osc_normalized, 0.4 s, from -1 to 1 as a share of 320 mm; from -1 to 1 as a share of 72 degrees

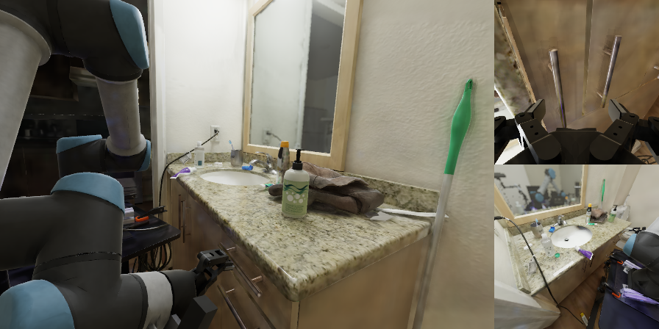R 588 66 -85, -10 88 -46, -19 -47 -86, 85. Camera 846 -189 217, -61 78 -15, 79 62 4

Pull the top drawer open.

[-0.005, 0.061, -0.034, 0.000, 0.000, 0.000, -1.00]
